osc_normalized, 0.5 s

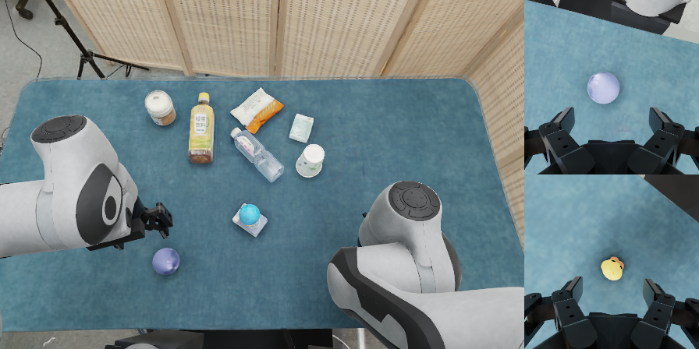R 299 -226 74, -11 -8 -99, -65 76 1, 68. L 280 260 139, -26 -9 -96, -35 94 1, 85. Camera 174 5 842, 37 3 -93, 10 -99 1

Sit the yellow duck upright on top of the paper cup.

[-0.014, -0.016, -0.110, 0.000, 0.000, 0.000, -0.56, 0.000, 0.000, 0.000, 0.000, 0.000, 0.000, -0.99]
